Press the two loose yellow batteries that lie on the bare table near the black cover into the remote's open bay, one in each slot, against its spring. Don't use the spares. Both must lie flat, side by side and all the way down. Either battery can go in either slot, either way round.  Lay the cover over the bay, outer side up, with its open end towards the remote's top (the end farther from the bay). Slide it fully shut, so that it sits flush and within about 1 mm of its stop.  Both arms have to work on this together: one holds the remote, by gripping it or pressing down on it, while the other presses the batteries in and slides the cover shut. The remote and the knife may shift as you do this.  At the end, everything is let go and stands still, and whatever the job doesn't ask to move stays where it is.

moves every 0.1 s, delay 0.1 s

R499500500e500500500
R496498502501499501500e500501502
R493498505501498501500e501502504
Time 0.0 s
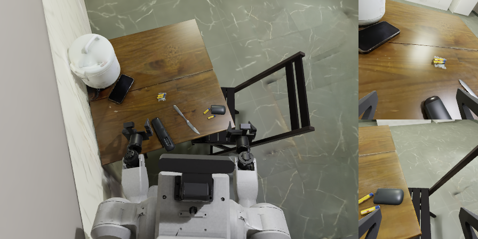C572 R572811352502535593600498498089e562801194 L450814354503538593595471508089e468799197

R488498507502497501500e501503506
R483497510503495502500e501504508
R480497511503494502500e502504510
R478496513503494502500e503505512
R473495514503493503500e504506514
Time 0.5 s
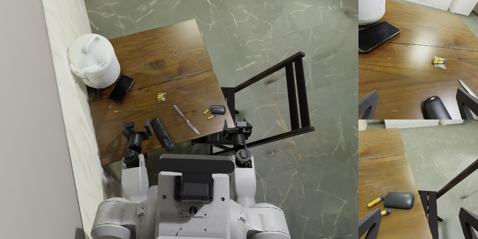C572 R566811356495534594600500505089e563802197 L450814354503538593595471508089e468799197

R471494515504492503500e504506516
R469493516504491503500e505506518
R466493517504490503500e505507520
R463492517504489504500e505507522
R461491516505488504500e505507523
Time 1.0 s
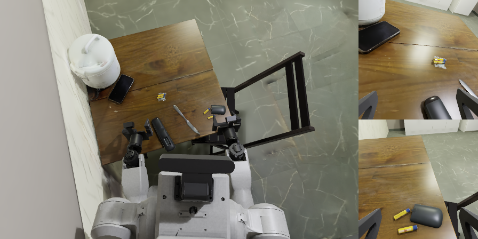C572 R550809364479528594598504521089e565805204 L450814354503538593595471508089e468799197

R459491515505488503500e506506524
R458491515505487503500e507506525
R456490514505486503500e507506527
R457490513505486502500e507505528
R455490511506485502500e507505529
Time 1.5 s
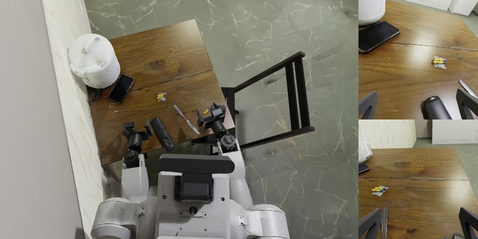C572 R528806371456520588590507544089e568808216 L450814354503538593595471508089e468799197

R454490509506485502500e507504530
R454491507505485502500e508503531
R455491504505484501500e509502532
R456491503505484500500e509501533
R459493501505484500500e509500534
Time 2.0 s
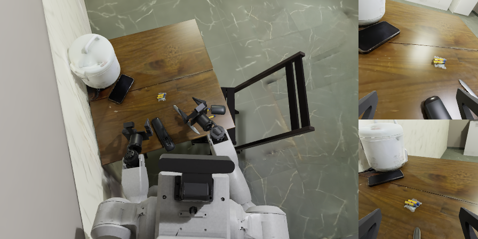C572 R504803373433512573574505567089e572809230 L450814354503538593595471508089e468799197

R460494499506483500500e509499534
R462497497505483499500e509498535
R464499496505483498500e510497535
R467499495505483498500e510496536
R471501495505483497500e510494536
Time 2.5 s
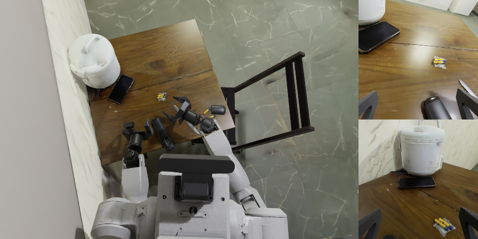C572 R483803371413509549549498587089e577809246 L450814354503538593595471508089e468799197

R475504494505484497500e511493536
R478506494504484496500e511492535
R482509493504484495500e511490535
R487510494504484495500e511489535
R491512494504484495500e511488534
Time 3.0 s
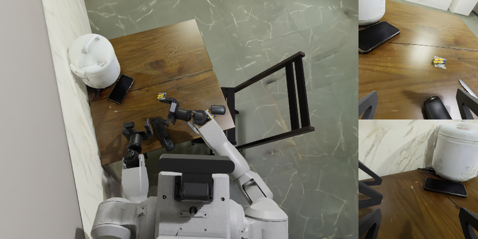C572 R470807365403514521520490597089e582805263 L450814354503538593595471508089e468799197

R496514496504485494500e511487533
R499515497503486493500e511486533
R503515498503486493500e512484532
R508516500503486493500e512483532
R513517502503487492500e512482530
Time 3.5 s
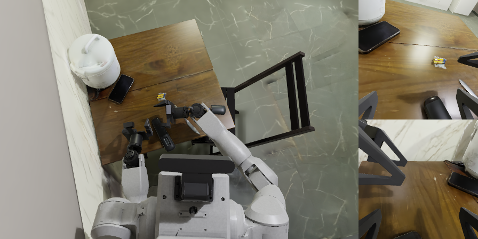C572 R468816361403525495491486599089e588799278 L450814354503538593595471508089e468799197

R517517504503488492500e512482529
R520516505503488492500e511481528
R523516507502489491500e511481527
R526515510502490491500e511480526
R528513511502490492500e511479525
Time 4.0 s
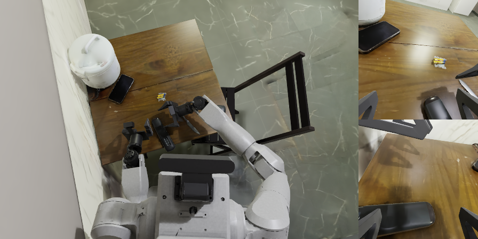C572 R476826360412540474467487593089e593790291 L450814354503538593595471508089e468799197

R531513512502491491500e511479523
R534511514502492491500e511479522
R536509515502492492500e511479520
R537508515501492492500e510479519
R537507516501493491500e509479518
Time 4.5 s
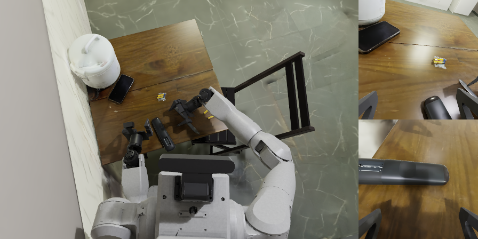C572 R493834364425553461450493586089e599780302 L450814354503538593595471508089e468799197

R537505516501494491500e509480517
R537502516501494492500e509480515
R537501516501495493500e509481514
R537500516501496493500e509481512
R536499515501496493500e509482511
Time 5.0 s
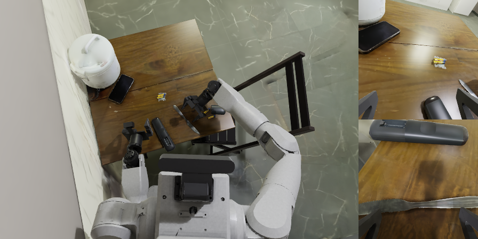C572 R511837369439564453440502580089e603771309 L450814354503538593595471508089e468799197

R535498515501496494500e507483510
R532497515501497494500e507484510
R530496513500497494500e506485509
R528496511500497495500e505486507
R525496511500498496500e505488506
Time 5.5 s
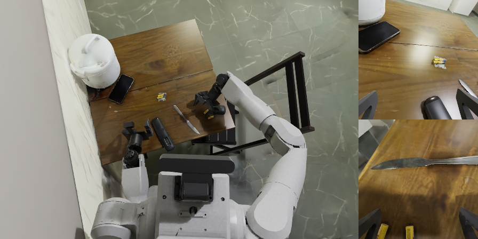C572 R528837375450570449436509576089e606764313 L450814354503538593595471508089e468799197

R523496509500498497500e505489505
R520496508501498497500e505491504
R517496507501499497500e504492503
R513497505e503494503
R510499503500499498500e502495502
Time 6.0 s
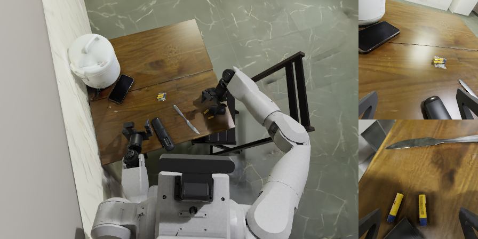C572 R537835378455573448435513575089e609759315 L450814354503538593595471508089e468799197

R507500501e501497501
R503500500e500499501
hold
hold
hold
hold
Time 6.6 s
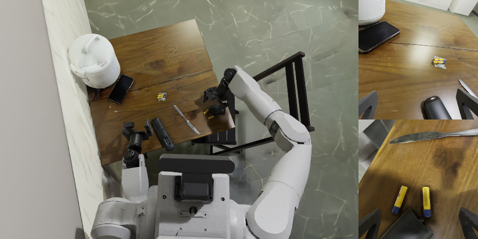C572 R540835379457574448435514574089e609758316 L450814354503538593595471508089e468799197

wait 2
L501499501e500500501
L504498504501503502500e499501503
L507496507502507504500e499503506
L511495510503510506500e498504509
L514494513503512507500e498506513
L516495514503515509500e497507516
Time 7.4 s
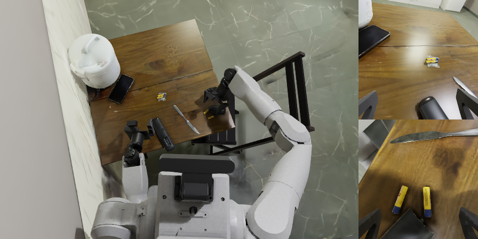C572 R540835379457574448435514574089e609758316 L454813356512536593597477497089e468800199

L517497513502517510500e497508518
L517499512501517511500e497508520
L519502511500519511500e497508521
L519506508498520512500e496508523
L515509506496519512500e496508524
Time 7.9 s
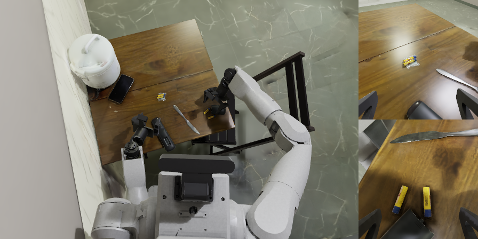C572 R540835379457574448435514574089e609758316 L465813360535539585593495464089e467804208

L513512503494519512500e496507524
L510515500492518511500e496507524
L506516497491517511500e496506524
L502516495490516510500e496505523
L498515494490514510500e496505522
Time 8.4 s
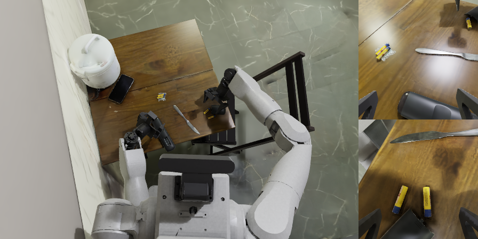C572 R540835379457574448435514574089e609758316 L472822358552558563575505434089e465807219

L496513494490511509500e497504520
L495511493490509507500e497503518
L494509493490508506500e497503516
L493507494492506505500e497502514
L494504497494503503500e498501510
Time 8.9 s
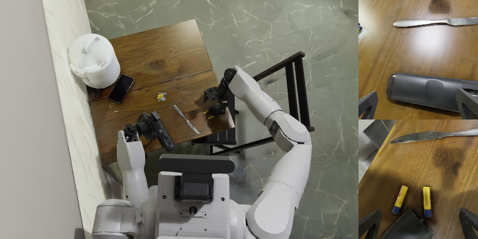C572 R540835379457574448435514574089e609758316 L470828353552575541560502420089e464809227

L497502498497502502500e499501506
L498501500e500500503
hold
hold
hold
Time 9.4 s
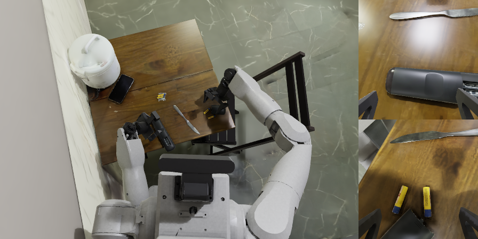C572 R540835379457574448435514574089e609758316 L469829353551578536558500418089e464809230

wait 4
R496502497500500500488 L499500501500500500484
R492504494500500500488 L499500501500500500484
R489507491500500500478 L498500502500500500472e473502497
R486508490500500500485 L498501503500500500481e465502496
R487510488500500500477e500496502 L495502502499500501472e465501497
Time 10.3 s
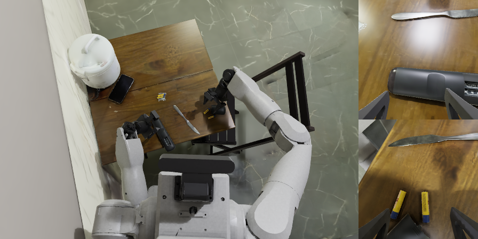C572 R538835377457574448435514574065e609758316 L469829354552577537558500419057e461809230

R487510487500500500485e501495503 L494502502499500501482
R489507491500500500483 L498501503500500500472
R488503498501501500491 L502501503500500499482
R492507499 L501501502500500500477e485500499
R496510499 L501500502501500500487e483500499
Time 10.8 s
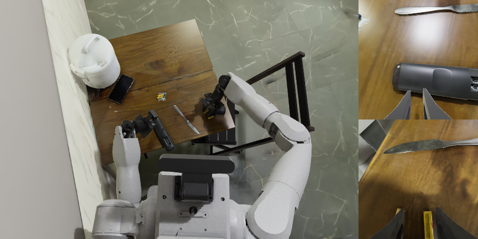C572 R533840372457574448435515575036e609758316 L467830355551578536558499419008e452810230

R497511500
R500513500 L496500501
R501511500
R500508500
R499505500
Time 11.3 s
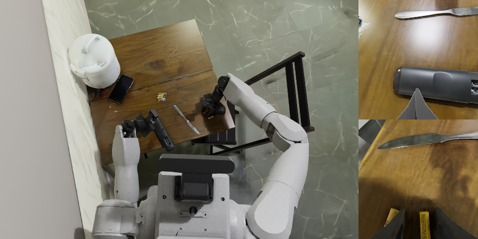C572 R533843373457574448435514575036e607760316 L467829355551578536557500418000e449810230

R498504500
R498504500
R498505500
R499504500
R499504500
R498504500
R498504500
R499504500500500500464 L504507503
R499504500500500500464 L507513505
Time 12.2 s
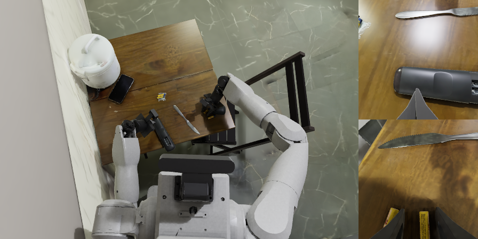C572 R533844374456574449435513575028e607760316 L467830356551578537558500418000e449810230

R500494495499500499480 L510519506
R497485495500502500492 L513519507
R488477490500509503492 L509517505
R483473491500516505492 L504514502e496500500
R477475486500525507492 L500515497e493499495
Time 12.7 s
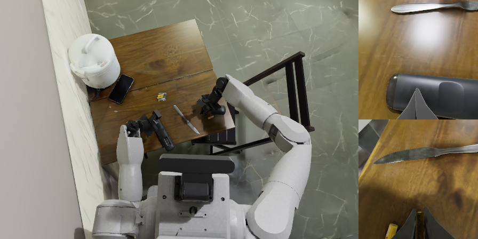C572 R528839371451573453442513580009e612759313 L470838358551578537559500419000e452810231

R473481481500531507492 L498517492
R471485474498532508492e537508462 L494520490
R471488471498532508492 L493525487
R471487474499531508492 L493527486496499501500
R482489481498518506492 L493526486495499502500
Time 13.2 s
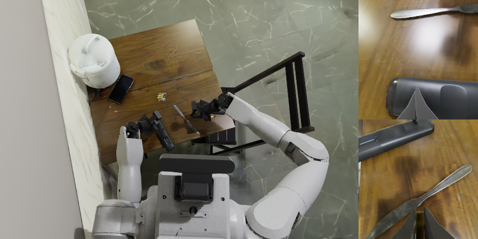C572 R513831364426566492495506600009e627763297 L471839359554574540557503418000e450810229

R483491482498516506492 L493529485494499503500e493499490
R486491492499515504492 L493529485494499503500e491499490
R478487487500517506492 L490528486494499504500
R482496486499515504492 L491528486493499504500
R478496482498517506492 L491528485493499504500
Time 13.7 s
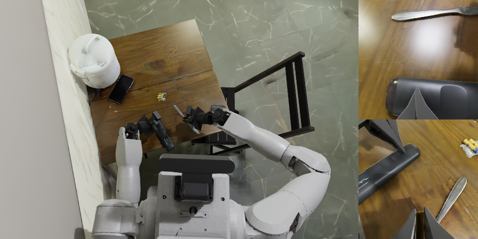C572 R503828360422560518526505596009e629770285 L471839359555573541557503418000e449810229

R480497483498514505492 L490528486493499504500
R475496482499516506492 L491528486493498504500
R477495484499515505492 L490528486494498505500
R472494484499517507492 L491528486493499505500
R476497484498514506492 L491528486493499504500
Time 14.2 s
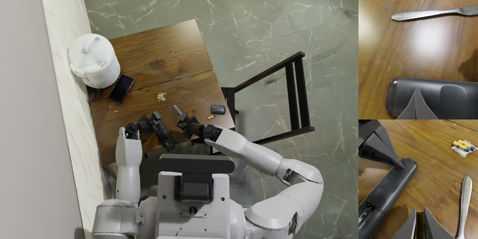C572 R495828354428556542554507584009e625781274 L471839359555572541557503418000e449810229

R471497481499517507492 L490528486493499504500
R476496485499515506492 L490528486494498505500
R471494484499518508492 L491528486494498505500
R476496485498514506492 L491528486493499504500e494499492
R476498485499514506492 L491528485493499504500e494499493
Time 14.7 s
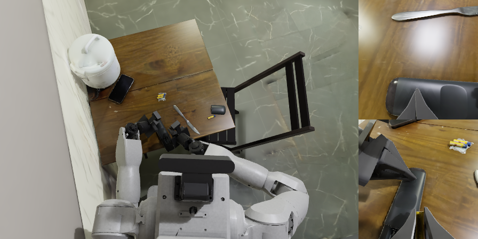C572 R484829347440551562576512564009e613793263 L471839359555572541557503418000e449810229

R477500484500515506492 L491528485493499504500
R485503490500511505492 L491528486493498504500
R490509489498503503492 L491528486493498504500
R499507497 L491528485493498504500
R506504505 L491528485493498504500
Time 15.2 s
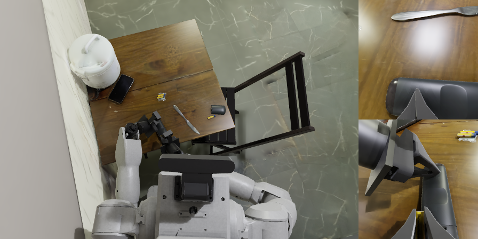C572 R476831339448548570584517551009e602801254 L471839359555572541557503418000e448810229

R504500505 L491528486493499504500
R502498505 L491528486493499504500
R501497505 L491529485493498504500
R501497505 L490528486493498505500
R501498504 L491528486493499504500
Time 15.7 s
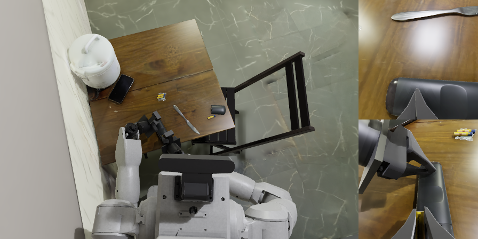C572 R477832340448548571585517550009e602801253 L471839359555572541557503418000e448810229

R501499503 L491528485493498504500
L491528486493498504500
L491528486493499504500
L491528486493499504500
L490528486493498505500
R502503498 L490528486493498505500
R504507496 L491528486493498504500
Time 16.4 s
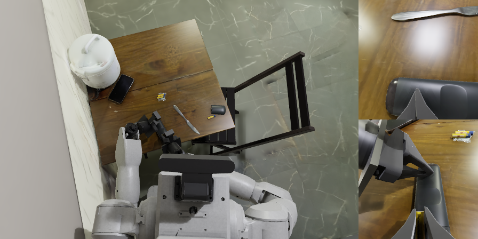C572 R477832341448547571585517550009e603801254 L471839359555572541557503418000e448810229

R505511495 L491528486493499504500
R504513495500501500492 L491528486493499504500
R503513493499501499492 L491528486493498505500
R501513491497500498492 L490528486494498505500
R501511491496499498492 L491529486493499504500
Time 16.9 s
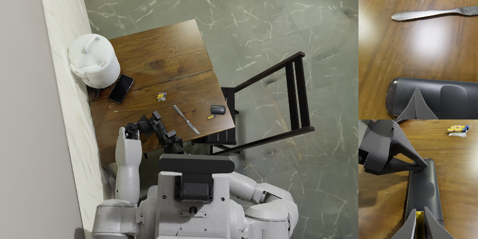C572 R479836340449547572586517549009e604800252 L471839359555572541557503418000e448810229

R502509491496499498492 L491528486493499504500
R503507492497500498492 L491528486493499504500
R503507493497500498492 L490528486494498505500
R502506494497500498492 L490528486494498505500
R501505494 L491528486493499504500
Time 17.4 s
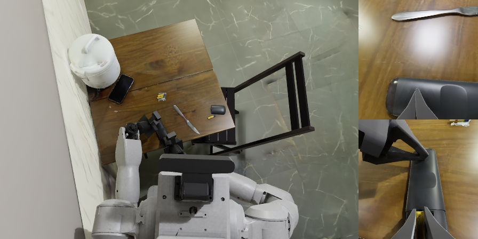C572 R480838338450551570586518548009e604800252 L471839359555572541557503418000e448810229

R501505495 L491528485493499504500
R501505495 L491528486493499504500
R501505495 L490528486493498505500
R501504496 L490528486493498505500
R501504496 L490528486493499504500
R500504497 L491528486493499504500
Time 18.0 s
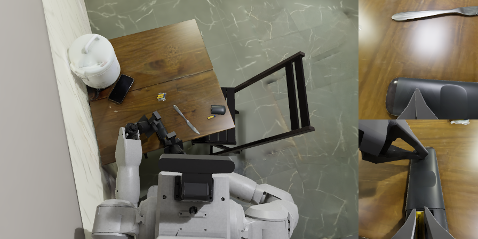C572 R480838338450552569586518548009e604800251 L471839359555572541557503418000e448810228

R500503497499500500514 L490528486493498505500
R500503497500500500507 L490528486493498505500
R500503497500499500505 L490528486493499504500
R498503497 L491529486493499504500
R498503497 L490528486493499505500
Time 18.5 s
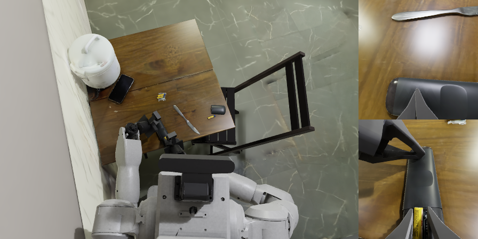C572 R481838338451552570587517547016e604800251 L471839359555572541557503418000e448810228

R499502497 L490528486494499505500
R497496500 L490528486494498504500
R495490503499499499500 L490528486493498504500
R492484509496499497500 L492528485493499504500
R489478516495500495500 L492528486493499504500
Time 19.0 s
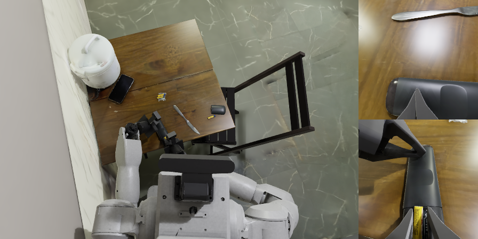C572 R481838338452556568586516548016e603800252 L471839359555572541557503418000e448810228

R488477518496500496500 L491528486493498504500
R487476519498500498500 L490528486493498504500
R493483516 L491528486493499504500
R496489511e491504496 L491528486493499504500
R498493507502501502500e493504491 L491528486493498504500
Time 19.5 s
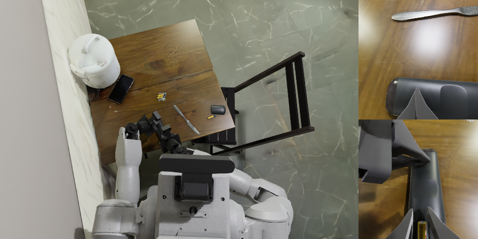C572 R478834342456565562587513548016e598802257 L471839359555572541557503418000e448810228

R499497503 L491528486493498504500
R497496503 L491528486493498505500
R497492507503501502500 L491528486493499504500
R497491507503501502500 L491528486493499504500
R497491507503501502500 L490528486493498504500
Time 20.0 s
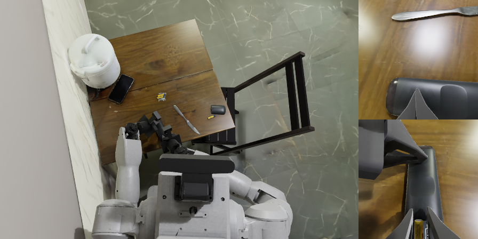C572 R479836341457566562587513547016e597803254 L471839359555572541557503418000e448810228

R497490507502500502500 L490528486493498504500
R497490507502500502500 L491528486493499504500
R498492506 L491528486493499504500
R499495504 L491528486493498504500
R500497503 L491528486493498504500
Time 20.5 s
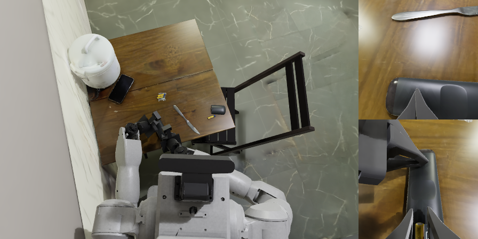C572 R478835342456565562587513547016e596803255 L471839359555572541557503418000e448810228

R500498502 L491528486493499504500
R500498501 L491528486493499504500
L491528486493498505500
L491528486493498504500
L490528486493499504500
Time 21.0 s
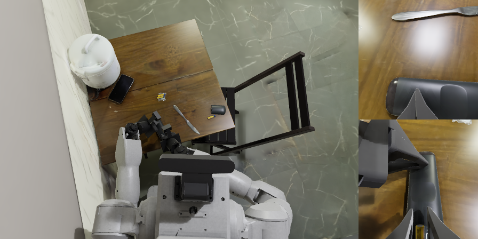C572 R478834342456565562587513547016e596803255 L471839359555572541557503418000e448810228

L490528486493499504500
R500500501500500500492 L491528486493498504500
R499500500500500500492 L491528486493499504500
R499502499 L491528486493499504500
R499504499 L491528486493498505500
R500507497e497503490 L491528486493498504500
R501509495e497503488 L490528486493499504500
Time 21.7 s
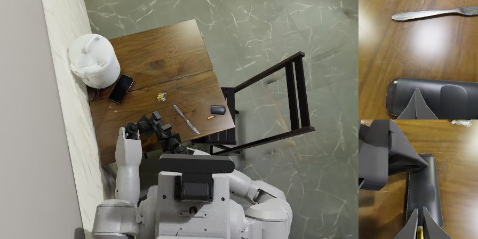C572 R478834343456564563587513547006e596803255 L471839359555572541557503418000e448810228

R502512492 L490528486493499504500
R501514490 L491528486493499504500
R502513491 L491528486493499504500
R504513493 L491528486493499504500
R505515491 L491528486493499505500
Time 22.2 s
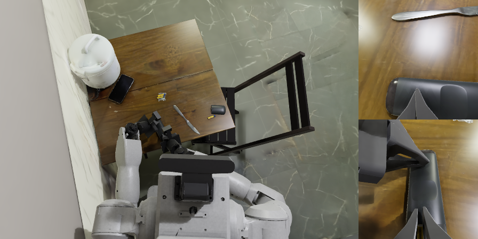C572 R478836342455562564587514547006e596804252 L471839359555572541557503418000e448810228

R506517490 L490528486493498505500
R507518488 L490528486493498504500
R508519486498500497500e504500487 L490528486493498504500
R509521485498500497500e504500486 L491528486493499504500
R510523483496500497500 L492528486493499504500
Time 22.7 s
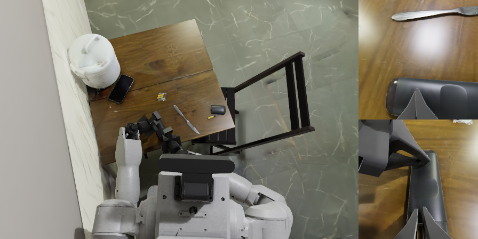C572 R478836341454559566587515547006e597803250 L471839359555572541557503418000e448810228

R511525481496499496500 L491528486493499504500
R511522482496499497500 L491528486493498504500
R511522482496499496494 L491528486493498504500
R511522482496499496494 L491528486493499504500
R512522485496500495500 L491528486493499504500
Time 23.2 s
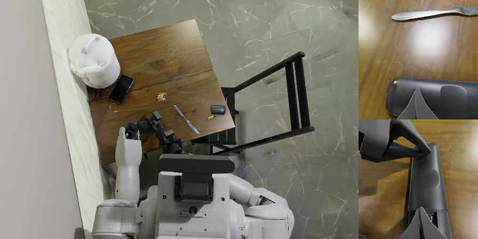C572 R479838338452558566586517548000e598803247 L471839359555572541557503418000e448810228

R512522487496500495500 L491528486493499505500
R508511493496500494500 L491528486493499504500
R505499497496500494500 L490528486493498504500
R506488501496500495500 L490528486493498504500
R506478505 L491529486493499504500
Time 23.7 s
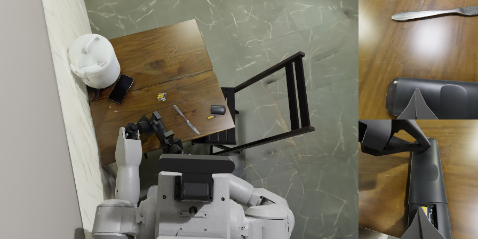C572 R480838336455563563587514548000e599803247 L471839359555572541557503418000e448810228

R520476509499500499515 L492528486493499504500
R533480510499500498515e522491498 L491528486493499504500
R537490510499500496519e524490497 L491528486493498504500
R530495506499500497509 L491528486493498504500
R513502496498499499505 L491528486493499504500
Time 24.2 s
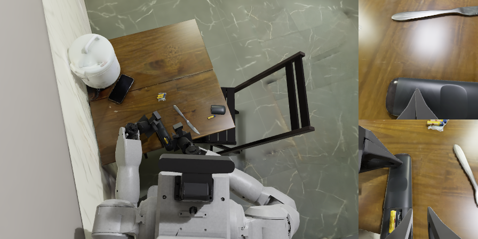C572 R493827342458565564588511546018e605800247 L471839359555572541557503418000e448810228

R504503496 L491528486493499504500
R499502497 L491528486493499504500
R499502497 L491528486493499504500
R499502497 L491528486493499504500
R499502498 L491528486493499504500
R499502498 L491528486493499505500
L491528486493499505500
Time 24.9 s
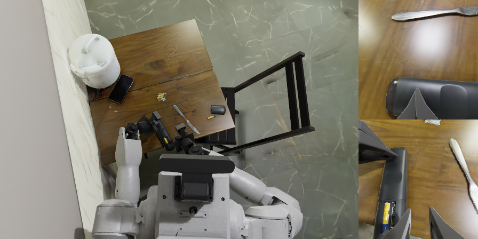C572 R495828341458566562588511547021e610798248 L471839359555572541557503418000e448810228

L490528486493498504500
L490528486493498504500
R514501509499488499500 L491528486493498504500
R528502518498476499500 L491528486493499504500
R554503536499466496506e573438563 L491528486493499504500
R572502552502460494506e575422573 L491528486493499504500
R575501551500451495500e567414578 L491528486494499504500
R573501547499450495500e553420573 L491528486493499504500
